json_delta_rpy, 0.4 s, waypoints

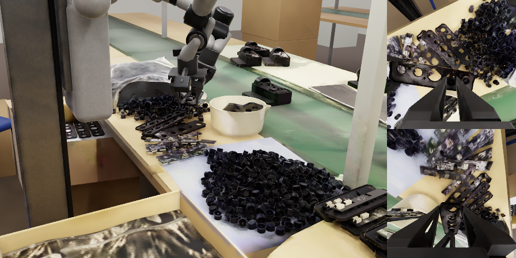R 274 3 120, 9 12 -99, -82 57 -1, 48. L 341 99 127, -35 15 -93, 42 91 -1, 20. Camera -252 -1097 493, 42 84 -35, 90 -44 2

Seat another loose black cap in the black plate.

{"right": {"position": {"x": 0.8, "y": -0.1, "z": -0.3}, "rotation": {"roll": -0.1, "pitch": -0.2, "yaw": 0.0}, "grip": 0.33}, "left": {"position": {"x": -8.4, "y": -0.7, "z": 6.7}, "rotation": {"roll": -0.2, "pitch": 0.2, "yaw": -0.4}, "grip": 0.06}}
